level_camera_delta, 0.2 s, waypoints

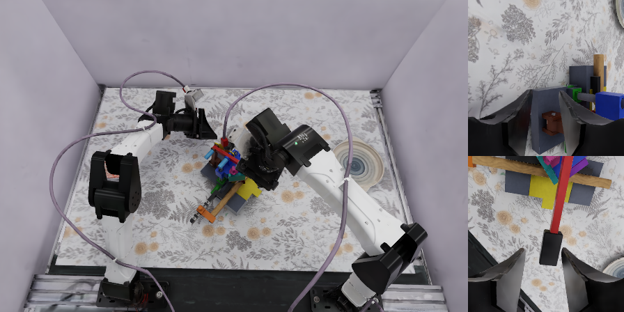R 72 687 292, -32 92 22, 48 -4 88, 42. L -81 822 506, 81 51 29, 58 -65 -49, 32. Camera 909, 0 89 46, 100 0 0

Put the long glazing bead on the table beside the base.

R490500493498486499499 L500500500500500500501
